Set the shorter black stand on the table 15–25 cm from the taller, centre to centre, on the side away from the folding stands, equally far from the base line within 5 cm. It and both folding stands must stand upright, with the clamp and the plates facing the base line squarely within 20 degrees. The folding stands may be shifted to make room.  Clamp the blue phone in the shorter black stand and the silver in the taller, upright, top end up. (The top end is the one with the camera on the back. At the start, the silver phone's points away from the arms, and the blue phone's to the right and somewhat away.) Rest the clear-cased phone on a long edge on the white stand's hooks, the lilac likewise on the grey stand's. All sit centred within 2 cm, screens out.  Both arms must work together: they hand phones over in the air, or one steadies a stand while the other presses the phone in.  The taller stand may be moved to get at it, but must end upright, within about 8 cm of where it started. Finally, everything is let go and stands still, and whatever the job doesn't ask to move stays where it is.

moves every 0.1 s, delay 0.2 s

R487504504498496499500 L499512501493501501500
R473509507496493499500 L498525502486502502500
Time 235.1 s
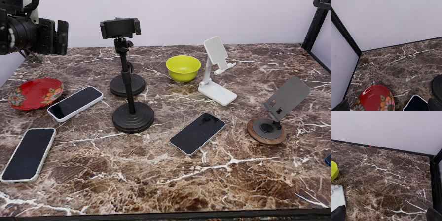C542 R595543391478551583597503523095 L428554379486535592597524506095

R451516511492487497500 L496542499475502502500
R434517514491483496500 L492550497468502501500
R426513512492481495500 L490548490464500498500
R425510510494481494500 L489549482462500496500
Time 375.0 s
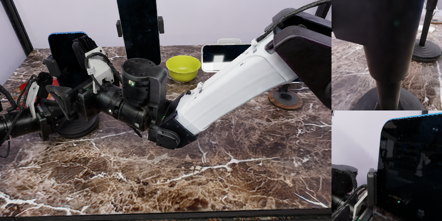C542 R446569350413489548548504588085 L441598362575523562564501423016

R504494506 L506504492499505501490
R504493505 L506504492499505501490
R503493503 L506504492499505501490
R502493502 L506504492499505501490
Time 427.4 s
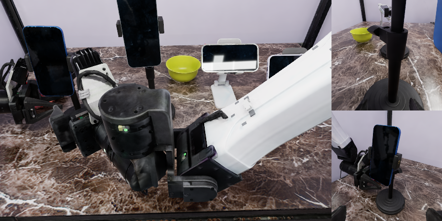C542 R462563328438503579579501562094 L431591362595517526526500403052

L495508498497496506500
L497512501496498506500
L498513500496498505500
L499513499497499506500
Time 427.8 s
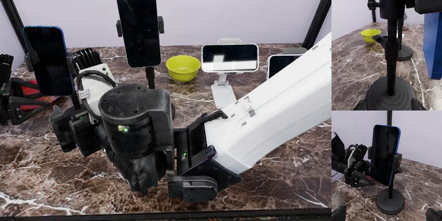C542 R462563328438503579579501562094 L427587359592517534535501406056

L499513498497499506500
L499512498497499506500
L499510499498499505500
L499507499499500504500
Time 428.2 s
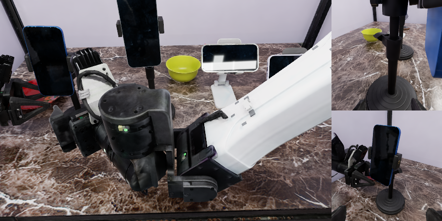C542 R462563328438503579579501562094 L427588359592518535535500406056

L499504500
hold
hold
L500498501
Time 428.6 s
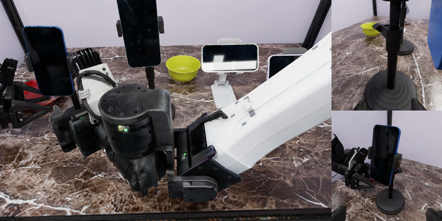C542 R462563328438503579579501562094 L427591359591522535536499407056

L500498501
L500498501
L500498502
L500498502
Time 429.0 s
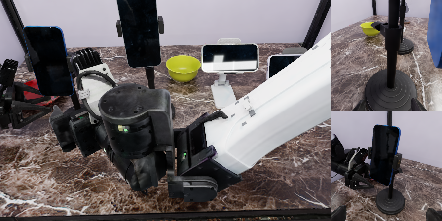C542 R462563328438503579579501562094 L427591359591523535536500407056

L500498502
hold
hold
hold
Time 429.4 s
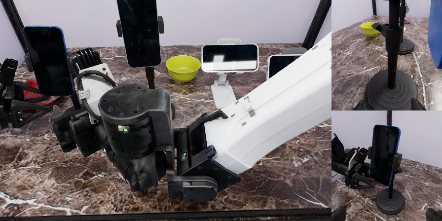C542 R462563328438503579579501562094 L427591359591523535536501407056

hold
hold
hold
hold
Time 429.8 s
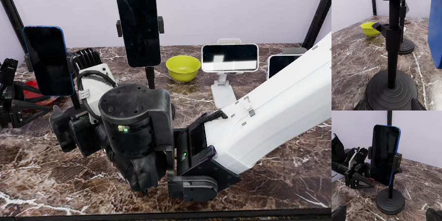C542 R462563328438503579579501562094 L427591359591523535536501407056

hold
hold
hold
hold
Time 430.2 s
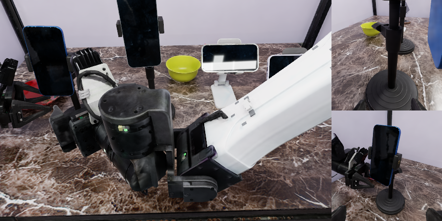C542 R462563328438503579579501562094 L427591359591523535536501407056

hold
hold
hold
hold
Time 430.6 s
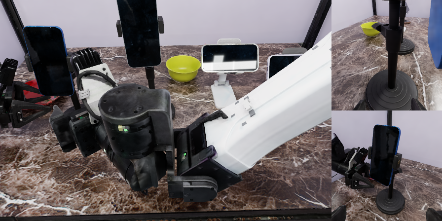C542 R462563328438503579579501562094 L427591359591523535536501407056

done
